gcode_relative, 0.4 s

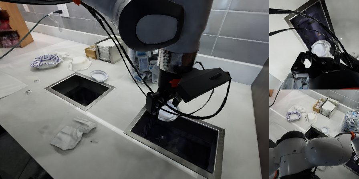R 540 -483 60, -1 1 -100, -92 40 1, 78. Camera 245 -575 381, 64 46 -61, 58 -82 -1

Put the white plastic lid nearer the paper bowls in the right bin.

G91 G1 X3.1 Y12.5 Z6.5 A-0.6 B-0.2 C0.4 S88.0
